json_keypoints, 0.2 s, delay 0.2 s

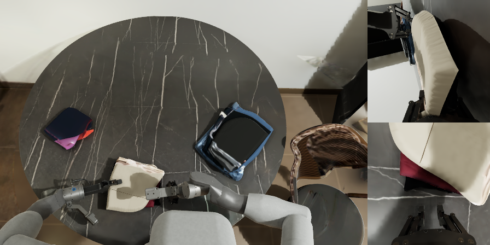R 327 103 29, 14 42 -90, 94 22 25, 23. L 346 308 47, 40 -87 -29, -4 29 -95, 33. Camera 19 34 1240, 47 2 -88, 8 -100 2
{"right": {"points": [310.0, 53.0, 136.5, 306.5, 98.6, 23.5, 346.7, 108.2, 34.2]}, "left": {"points": [298.2, 412.3, 80.9, 345.0, 315.6, 21.3, 347.3, 300.0, 72.0]}}

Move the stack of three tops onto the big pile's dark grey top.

{"right": {"points": [310.8, 48.4, 139.0, 306.6, 94.1, 26.1, 347.4, 103.9, 36.8]}, "left": {"points": [305.5, 411.1, 93.5, 348.4, 314.0, 32.8, 353.3, 299.8, 76.9]}}
